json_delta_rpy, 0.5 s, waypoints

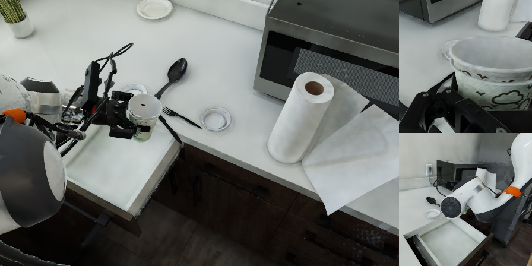R 543 256 110, 58 -72 -37, -78 -63 1, 78. Camera 164 -146 794, 49 30 -82, 52 -85 0

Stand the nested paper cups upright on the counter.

{"arm": {"position": {"x": 105.3, "y": -34.4, "z": -0.4}, "rotation": {"roll": -1.8, "pitch": -1.6, "yaw": 3.6}, "grip": 0.89}}
